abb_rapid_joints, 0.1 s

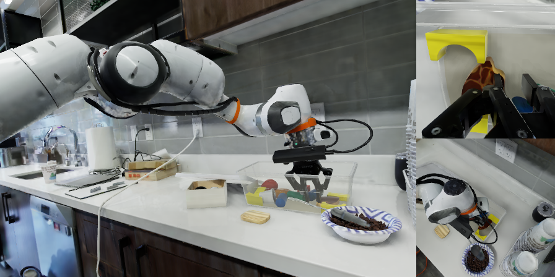R joints -17 59 -10 -57 6 124 -27, 751 -327 23, 11 -10 -99, -2 99 -10, 31. Camera 0 -520 279, 80 60 -6, 59 -80 -10
MoveAbsJ [-17.4,58.7,-9.8,-57.1,6.4,124.3,-26.8], vmax, fine, tool0;
g_MoveTo 30.9;

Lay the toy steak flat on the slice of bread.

MoveAbsJ [-17.7,59.2,-10.0,-55.2,6.8,123.1,-25.2], vmax, fine, tool0;
g_MoveTo 65.2;
